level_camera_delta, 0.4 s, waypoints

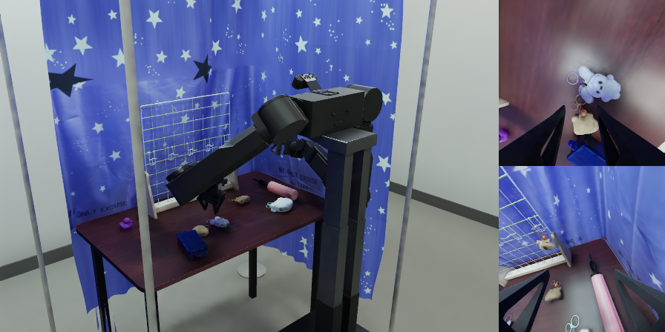R 143 653 1994, -60 35 72, 80 30 52, 99. L -155 804 1688, -5 97 23, 87 16 -47, 48. Camera 881, 0 34 94, 100 0 0

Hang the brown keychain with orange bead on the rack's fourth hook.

R501502499 L487510486497499502502
